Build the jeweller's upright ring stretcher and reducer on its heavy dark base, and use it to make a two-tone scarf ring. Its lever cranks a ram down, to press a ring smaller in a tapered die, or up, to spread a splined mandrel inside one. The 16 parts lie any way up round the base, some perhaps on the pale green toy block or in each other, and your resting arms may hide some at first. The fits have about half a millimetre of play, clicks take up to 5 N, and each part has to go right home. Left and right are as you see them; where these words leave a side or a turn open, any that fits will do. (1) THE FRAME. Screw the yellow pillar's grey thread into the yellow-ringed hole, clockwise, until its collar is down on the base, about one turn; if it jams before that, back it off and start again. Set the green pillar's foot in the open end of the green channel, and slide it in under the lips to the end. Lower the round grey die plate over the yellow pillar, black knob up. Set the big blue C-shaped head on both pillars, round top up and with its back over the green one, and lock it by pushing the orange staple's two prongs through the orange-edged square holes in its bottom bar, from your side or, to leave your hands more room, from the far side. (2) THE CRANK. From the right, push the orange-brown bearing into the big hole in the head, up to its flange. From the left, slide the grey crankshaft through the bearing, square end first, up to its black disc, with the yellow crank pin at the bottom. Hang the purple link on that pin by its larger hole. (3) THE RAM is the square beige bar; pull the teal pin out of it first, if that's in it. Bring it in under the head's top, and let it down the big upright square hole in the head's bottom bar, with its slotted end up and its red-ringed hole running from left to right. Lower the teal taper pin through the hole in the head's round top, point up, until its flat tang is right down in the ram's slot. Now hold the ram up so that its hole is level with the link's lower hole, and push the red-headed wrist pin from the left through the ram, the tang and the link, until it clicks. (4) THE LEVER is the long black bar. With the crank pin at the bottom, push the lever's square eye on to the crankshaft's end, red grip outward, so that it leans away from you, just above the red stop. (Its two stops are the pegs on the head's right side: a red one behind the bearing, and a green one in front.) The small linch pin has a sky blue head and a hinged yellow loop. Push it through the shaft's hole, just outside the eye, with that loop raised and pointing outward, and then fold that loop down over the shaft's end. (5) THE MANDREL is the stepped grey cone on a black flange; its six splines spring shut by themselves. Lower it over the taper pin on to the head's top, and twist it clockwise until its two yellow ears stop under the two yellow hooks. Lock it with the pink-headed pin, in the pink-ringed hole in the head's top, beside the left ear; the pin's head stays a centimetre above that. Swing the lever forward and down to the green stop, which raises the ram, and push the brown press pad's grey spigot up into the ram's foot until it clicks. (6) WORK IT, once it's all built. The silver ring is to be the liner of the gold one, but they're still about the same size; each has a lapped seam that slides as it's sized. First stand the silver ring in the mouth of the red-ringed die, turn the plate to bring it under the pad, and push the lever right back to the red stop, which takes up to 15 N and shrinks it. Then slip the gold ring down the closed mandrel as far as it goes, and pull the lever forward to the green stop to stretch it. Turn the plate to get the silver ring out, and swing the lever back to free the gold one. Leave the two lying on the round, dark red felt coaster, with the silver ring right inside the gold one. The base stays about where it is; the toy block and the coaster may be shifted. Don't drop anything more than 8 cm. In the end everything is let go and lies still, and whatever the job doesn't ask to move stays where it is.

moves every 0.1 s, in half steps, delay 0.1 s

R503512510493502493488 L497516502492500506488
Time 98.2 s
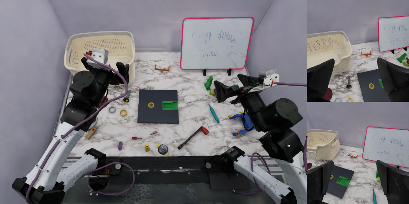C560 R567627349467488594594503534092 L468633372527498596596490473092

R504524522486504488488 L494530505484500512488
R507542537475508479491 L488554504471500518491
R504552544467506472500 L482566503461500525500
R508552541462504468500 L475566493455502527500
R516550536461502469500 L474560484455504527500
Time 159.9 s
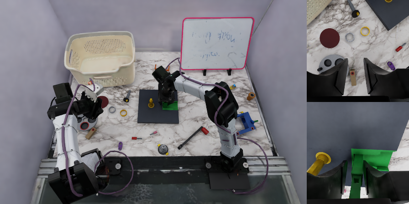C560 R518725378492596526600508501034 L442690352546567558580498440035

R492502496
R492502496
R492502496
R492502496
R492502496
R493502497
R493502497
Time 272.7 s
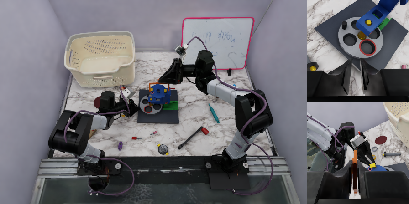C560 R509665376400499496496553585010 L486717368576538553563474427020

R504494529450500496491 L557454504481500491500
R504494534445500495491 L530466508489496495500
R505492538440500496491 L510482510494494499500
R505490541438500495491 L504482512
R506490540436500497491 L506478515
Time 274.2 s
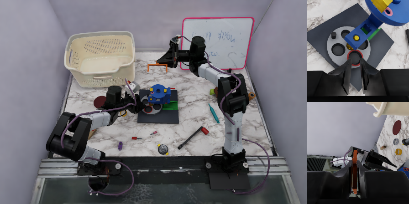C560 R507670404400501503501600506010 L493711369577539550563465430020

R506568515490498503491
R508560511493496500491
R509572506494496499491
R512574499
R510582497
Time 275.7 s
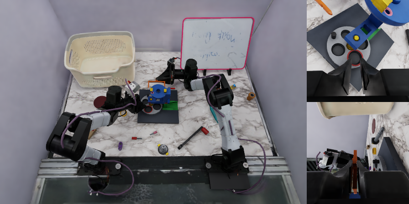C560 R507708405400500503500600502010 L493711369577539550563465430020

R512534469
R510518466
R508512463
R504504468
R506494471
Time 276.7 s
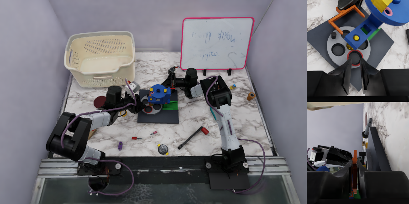C560 R509717398400501503501600498010 L493711369577539550563466430020

R498470484505498504491
R498470487
R500472486
R500476486
R499476488
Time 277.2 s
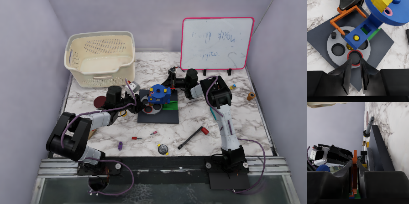C560 R509716397400500502500600498010 L493711369577539550563466430020

R498478494
R499486498
hold
R502506499
R502508499
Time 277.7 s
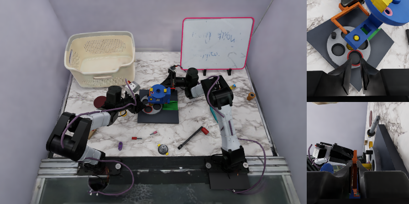C560 R509712396400499502499600501010 L493711369577539550563466430020

R500506500
R500506500
R500506500
R500506500
R500506500
R500506500
R500506500
R500506500
R501506502497502500491
R501506502
R501504502
R501506502
R501506502
R502506496
R501506492
R502504489
R500498490
R499494488
R498492487
R498490487508498501491
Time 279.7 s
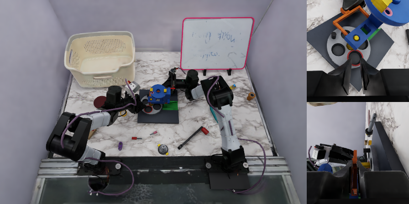C560 R509714395400500504500600495010 L493711369577539550563466430020

R498488487510496500491
R498488487510496500491
R498488487511494502491
R498488487511494502491
R497488485511494502491
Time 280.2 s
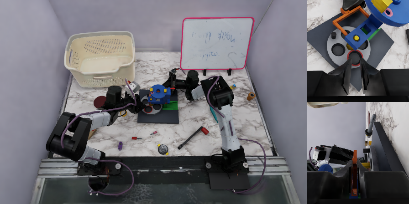C560 R509714395400500506500600495010 L493711369577539550563466430020

R498488487511494502491
R496490488510494500491
R496492491508494501491
R499496496
hold
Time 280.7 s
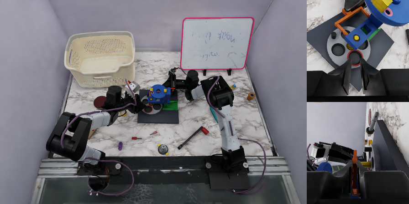C560 R509713393400500502500600500010 L493711369577539550563466430020

R502500506
R503500508
R503500508
R503500508
R503500508
R503500508
R502500506
R499500506
R500500497
R501500487
R502500479
R502500472500504500491
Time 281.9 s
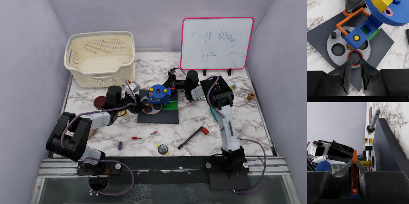C560 R509713392400499502499600500010 L493711369577539550563466430020

R503500476
R501500474
R500500473
R499500468
R499500464504494499491
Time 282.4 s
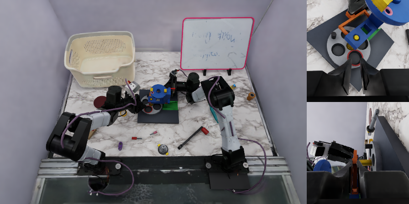C560 R509713391400499507499600499010 L493711369577539550563466430020

R498500460504492499491
R497500455504490499491
R499500457504488499491
R497500458504486499491
R496500456504484499491
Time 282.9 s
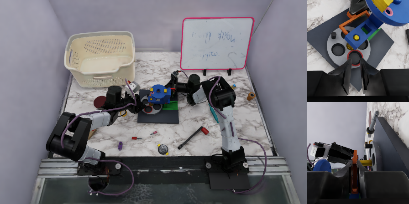C560 R510713390401499511499600499010 L493711369577539550563466430020

R496500456504484499491
R496500456504484499491
R496502456504484499491
R495500459504482499491
R495500459504482499491
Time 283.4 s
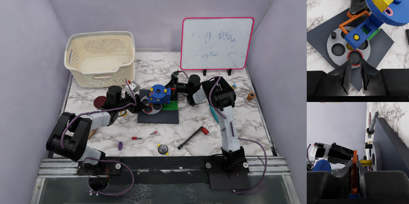C560 R510713390401499512499600499010 L493711369577539550563466430020

R494500457504480499491
R495500459504480499491
R495500459504482499491
R495500459504482499491
R495502459504482499491
R495502459504480499491
R495502459504480499491
R496500464504484499491
R497500468504486499491
R501498474506490498491
R503498480507494500491
R500496480512488499491
R498496480514482500491
R494498477509476499491
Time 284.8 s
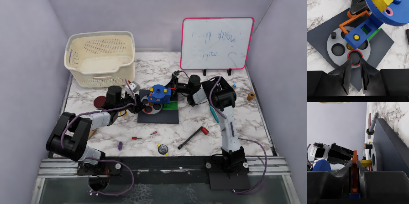C560 R510713390401499513500600501010 L493711369577539550563466430020

R490500475502470499491
R495504479494478499491
R502506482488488501491
R502504482493490500491
R500502480498490501491
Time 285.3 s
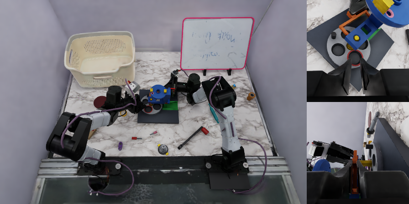C560 R509712390401500510500600503010 L493711369577539550563466430020

R500502480500488500491
R500502480498488501491
R500502480498488501491
R500502480498488501491
R500502480498488501491
R500502480498490501491
R502502482498490501491
R502502482498490501491
R502502482497490500491
R502504482497490500491
R502504482497490500491
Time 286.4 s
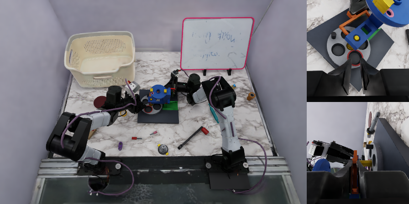C560 R510712390401499510500600504010 L493711369577539550563466430020

R502504482497490500491
R502504482497490500491
R500504476497496500491
R499504471496502501491
R496502471500498500491
R495500472504490499491
R492498471508482497491
R491496470512480496491
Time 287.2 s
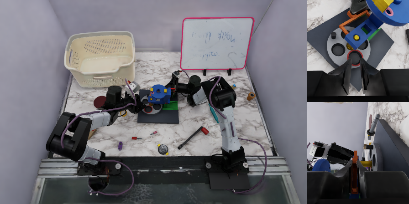C560 R510712390401498514499600504010 L493711369577539550563466430020

R489498471509476496491
R486500471505472497491
R486500471500470497491
R486502471498468497491
R489504471493474497491
R492506471489480498491
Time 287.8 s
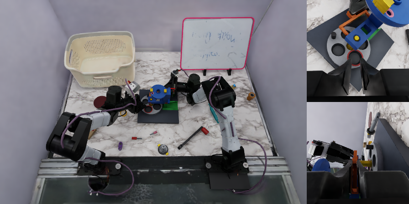C560 R509712390400499509499600505010 L493711369577539550563466430020

R495508472484486499491
R495508476482492498491
R495506476490492500491
R496500484502496499491
R498498501506502501491
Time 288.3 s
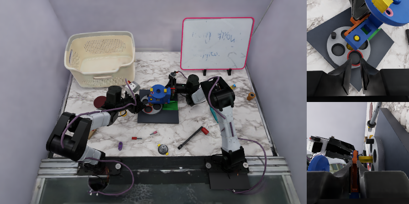C560 R509713386400499503499600501010 L493711369577539550563466430020

R499498506504506499491
R499498506504506499491
R499498506504504499491
R500498507504504499491
R499498506504504499491
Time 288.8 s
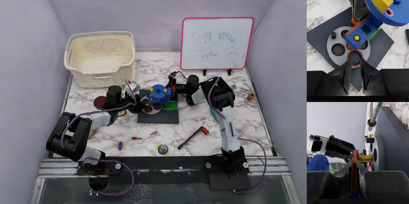C560 R509713386400499503499600502010 L493711369577539550563466430020

R500498507504504499491
R499498506504504499491
R500498507
R500498507
R499500506
R499500506
R499500506
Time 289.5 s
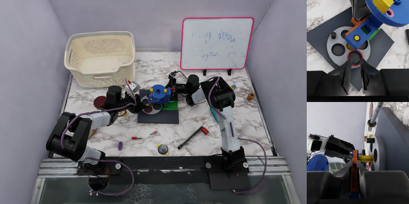C560 R509713386400499503499600504010 L493711369577539550563466430020

R499500506
R499500506500504500520
R499500506500502500520
R499500506497502500518
R498496511497506500500
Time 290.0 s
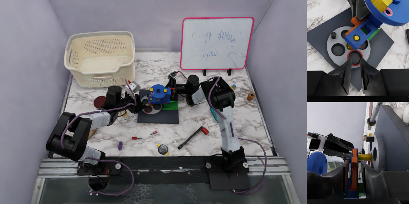C560 R509713384400500501500600505028 L493711369577539550563466430020

R500496514496508501500
R500496514496508501500
R500496514496506501500
R501498512497506500500
R501498512
R501498509
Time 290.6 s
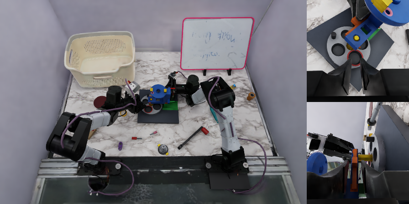C560 R508713385400500502500600504028 L493711369577539550563466430020

R502498506
R501496504
hold
hold
hold
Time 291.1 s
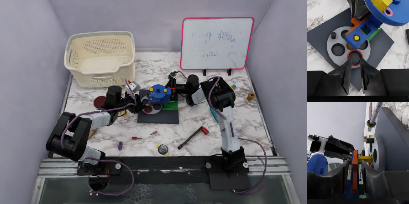C560 R508713385400500503500600503028 L493711369577539550563466430020

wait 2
R530502501
R560502501
R574504501500502500500
R564502518508508497500
R537502530514510495500
R519500550523516491500
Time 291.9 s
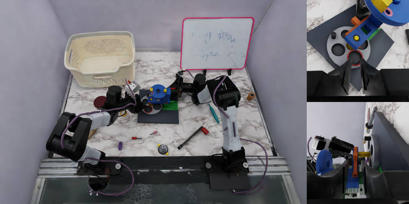C560 R519712391401501511501600504028 L493711369577539550563466430020

R513502569529522486500
R513502569527522486500
R522502582529526482500
R530506587529528479500
R527510572523524481500
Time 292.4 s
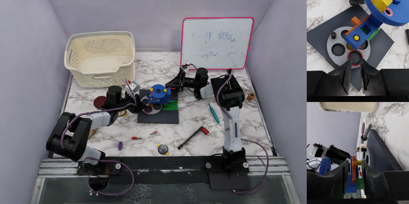C560 R521711402403506522510598517028 L493711369577539550563466430020

R526510560522520482500
R523510550519516482500
R523508550520516480500
R526502553522516479500
R530498552524516478500
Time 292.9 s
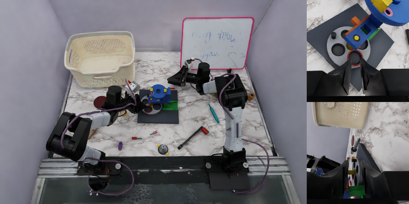C560 R525713411407514535523594524028 L493711369577539550563466430020

R532498551524514478500
R535500549522514476500
R534502547520514476500
R537502545520512476500
R538502542519512474500
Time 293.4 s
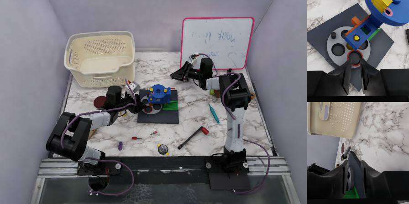C560 R530713419413521545537588530028 L493711369577539550563466430020

R539500541519510474500
R541498540520510473500
R541496537520508473500
R543496536519508472500
R544496535516508471500
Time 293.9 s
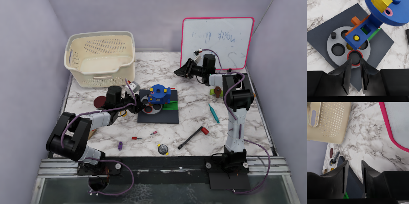C560 R537714425420530552551579533028 L493711369577539550563466430020

R543496533516506471500
R545496529516506471500
R547496525515504470500
R549494524515504470500
R549492524515504470500
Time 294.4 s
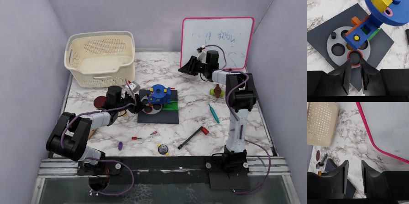C560 R545715430428539557565568535028 L493711369577539550563466430020

R550490521515502470500
R550492518512500469500
R550492518512500469500
R550490515511500467500
R553492512511500467500
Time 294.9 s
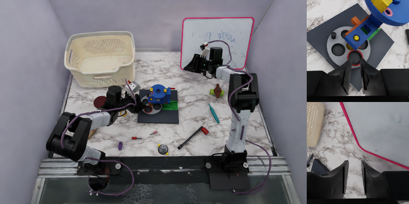C560 R553714432437548561576555536028 L493711369577539550563466430020

R553490509509498469500
R553490509509496469500
R553490509508496467500
R568492503508494460500
R581494496507492451500
